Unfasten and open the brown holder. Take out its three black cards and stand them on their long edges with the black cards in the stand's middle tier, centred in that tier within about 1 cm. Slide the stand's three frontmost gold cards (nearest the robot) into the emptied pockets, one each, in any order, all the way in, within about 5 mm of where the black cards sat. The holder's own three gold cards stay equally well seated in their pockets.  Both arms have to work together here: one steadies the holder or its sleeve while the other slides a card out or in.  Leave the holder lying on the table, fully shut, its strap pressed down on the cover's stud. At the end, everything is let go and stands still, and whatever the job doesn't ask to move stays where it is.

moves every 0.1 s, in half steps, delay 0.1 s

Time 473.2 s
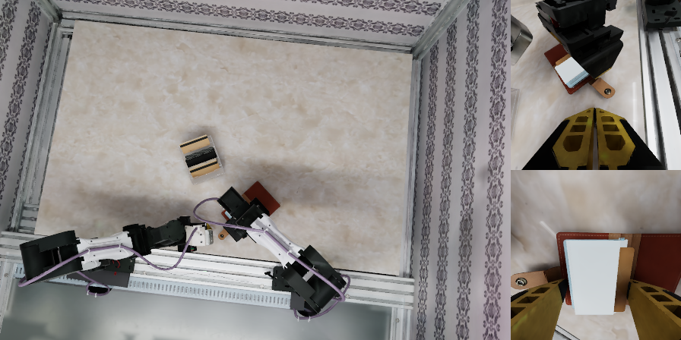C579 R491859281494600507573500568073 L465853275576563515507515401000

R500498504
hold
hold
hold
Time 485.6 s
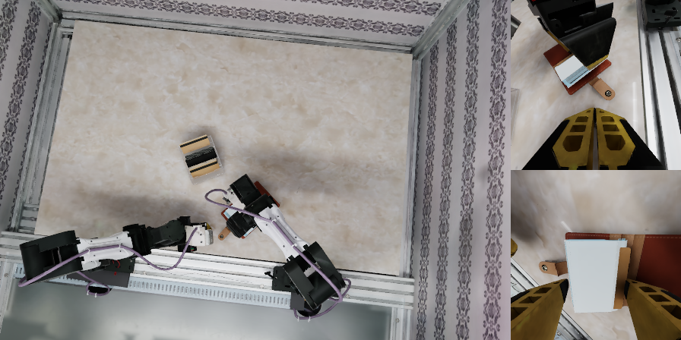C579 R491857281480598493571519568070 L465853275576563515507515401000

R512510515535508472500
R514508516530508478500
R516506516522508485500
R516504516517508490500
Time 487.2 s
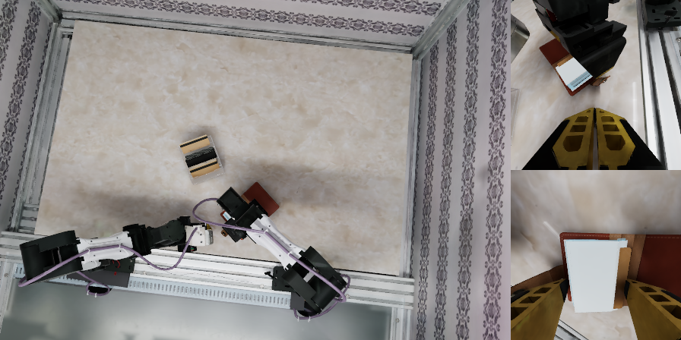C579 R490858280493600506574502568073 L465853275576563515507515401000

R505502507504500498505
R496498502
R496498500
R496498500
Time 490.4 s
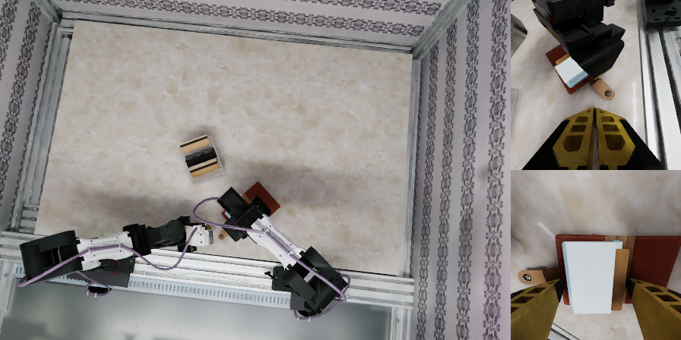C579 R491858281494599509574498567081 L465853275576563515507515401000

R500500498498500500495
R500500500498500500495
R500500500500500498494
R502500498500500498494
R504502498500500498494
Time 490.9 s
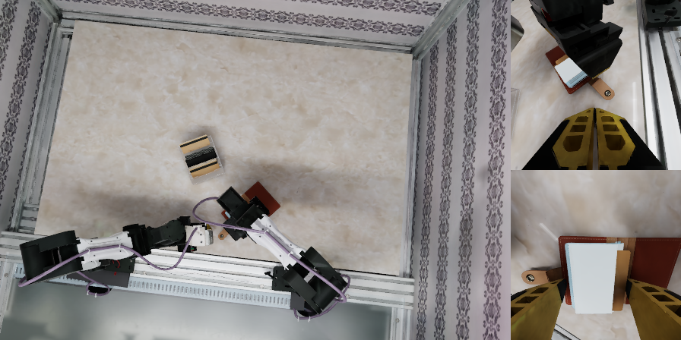C579 R491857282493599509574499568074 L465853275576563515507515401000

R506502499500500498494
R506504497500500496494
R506504497500500496494
R506504497500500496494
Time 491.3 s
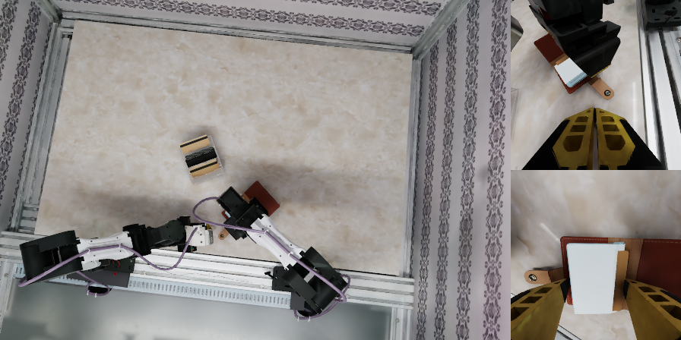C579 R490857281493599509574499568069 L465853275576563515507515401000

R506502499500500498495
R504502500500500498495
R504502500500500498507
R504502498
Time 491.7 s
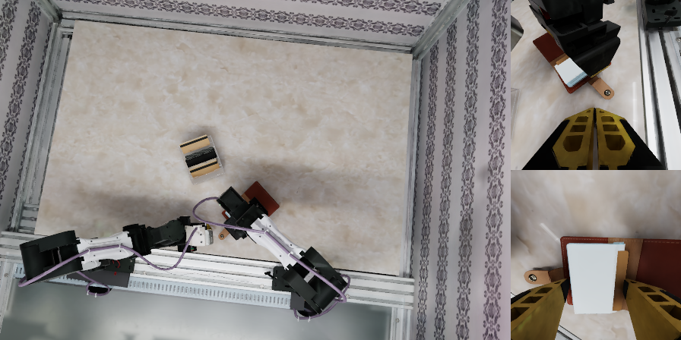C579 R490857281493599509574499568068 L465853275576563515507515401000

R504502500
R504502500
R504502500
R504502498
R504502498
R504502498
R504502500
R504502500
R504502500
R504502498
R504502498
R504502498
R504502498
R504502500
hold
R504502498
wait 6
R502498500491500509500
R502496500480500519500
R500492498473498527500
R492488497470496536500
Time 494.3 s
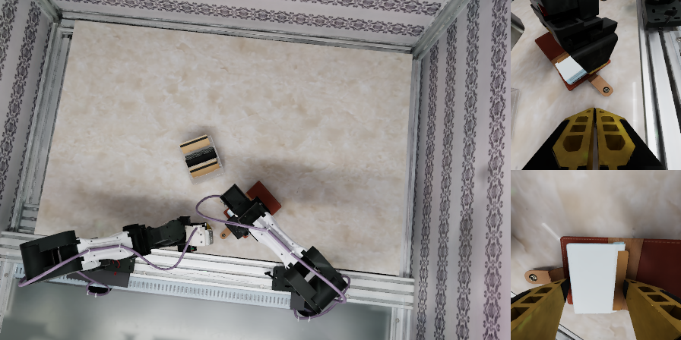C579 R492857282490599505575504566068 L465853275576563515507515401000

R487486495468494538500
R485484494467494540500
R477484495474492533500
R471486493483490524500
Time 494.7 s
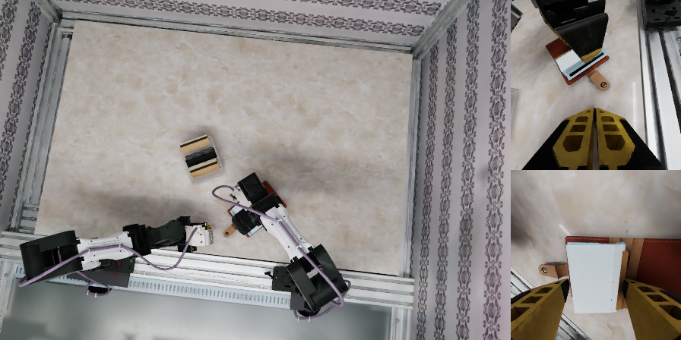C579 R495856283478597493575522562068 L465853275576563515507515401000

R471488493488490518500
R471490493490492517500
R471490495490494517500
R471490497492496515500
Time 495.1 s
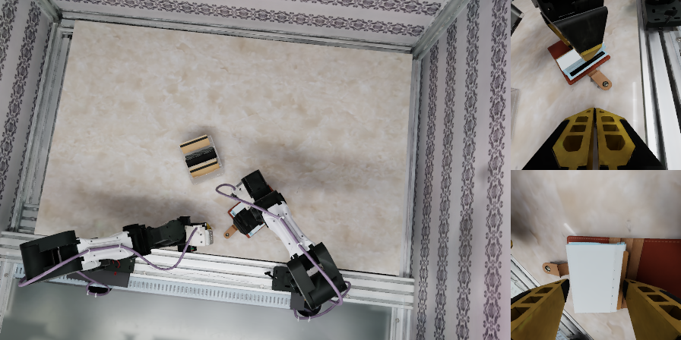C579 R495856282475596490573525563067 L465853275576563515507515401000

R471490497492496515500
R472490499496496515500
R478492501498498514500
R482492502499498510500
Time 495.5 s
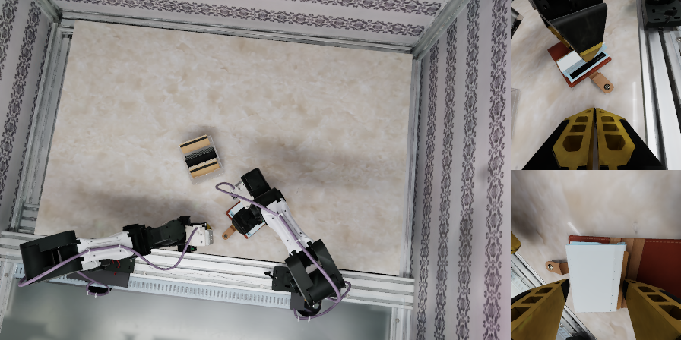C579 R494856282473595486572530563067 L465853275576563515507515401000

R486494504501500508500
R491496507
R493496509
R495498511
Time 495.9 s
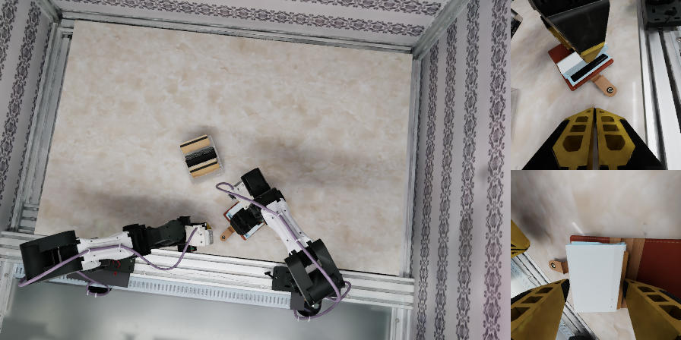C579 R493855281470594483570534563067 L465853275576563515507515401000

R497498510
R497498512
R499498510
R499498508
R501498506
R500498504
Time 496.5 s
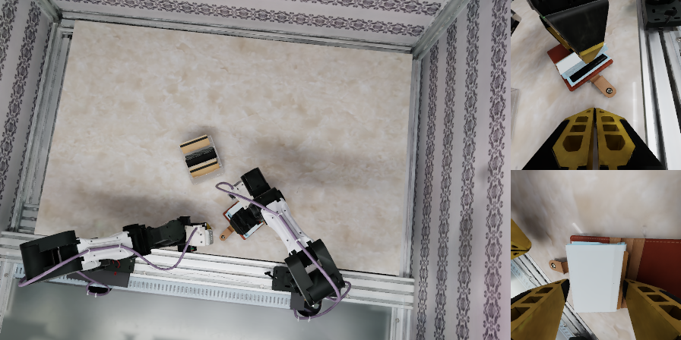C579 R492855281469594484570534563067 L465853275576563515507515401000

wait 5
R502498504493500509500
R504494503486500516500
R502492502477498525500
R499492494472496532500
R498492480466492534500 L515498510
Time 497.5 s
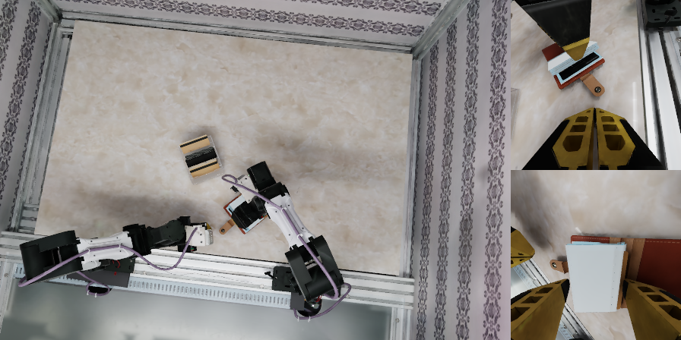C579 R493854286463591484570539560067 L465853275576563515507515401000

R498490470462490535500 L533498522
R498490470462490537500 L548494530
R498490470464490537500 L563480537
R496492468473490529500 L554472528501502492500
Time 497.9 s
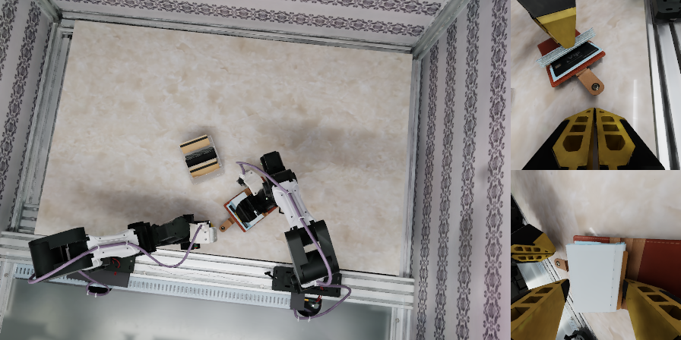C579 R494853288450582472563557553067 L468856277573566515508514401000

R496492468475490527500 L547478521501504492500
R496494468475492527500 L540484517499504494500
R496494470471494528500 L539488520500504496500
R496494470477494523500 L534484516501504494500
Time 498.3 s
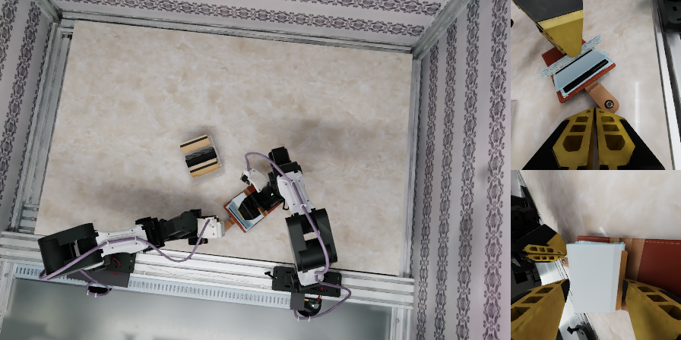C579 R495852288442574465556567549067 L473855280574566516508514401000

R494496468482494516500 L534482512501506494500
R494498468485496512500 L531484510499506494500
R494498470485496510500 L536484512499504494500
R494498470485498510500 L536484512499504494500
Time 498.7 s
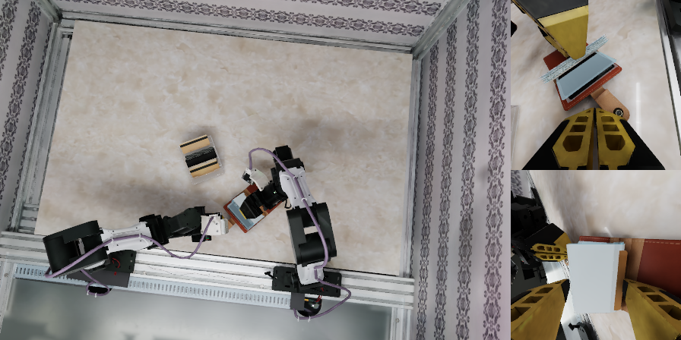C579 R495852288440570462552570548067 L475855282574566516508515401000

R494498470485498510500 L534484512499504494500
R495498472485498508500 L529484511499504494500
R495500474485500506500 L525484507501504494500
R497500476486500504500 L523484503501506494500
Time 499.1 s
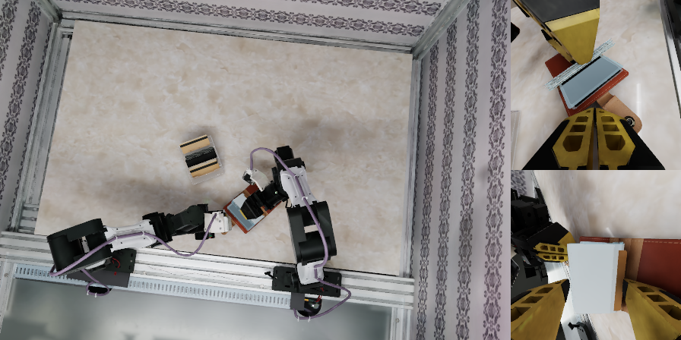C579 R495852288438568461550572548067 L477855284574565516509514401000

R497500476486500502500 L520486502500506496500
R497500476486500502500 L521486504499506494500
R497500476486502502500 L521486504499504494500
R497500476486502502500 L518486502500504496500
